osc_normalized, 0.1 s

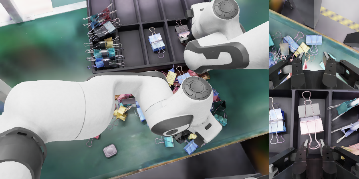R 608 -275 115, 29 -4 -96, -8 -100 1, 23. L 267 -139 95, -17 -9 -98, -43 90 -1, 40. Camera 158 89 936, 36 -10 -93, -27 -96 0

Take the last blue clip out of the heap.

[-0.003, 0.001, 0.001, 0.000, 0.000, 0.000, 1.00, 0.000, 0.000, 0.000, -0.002, 0.005, -0.002, 0.06]
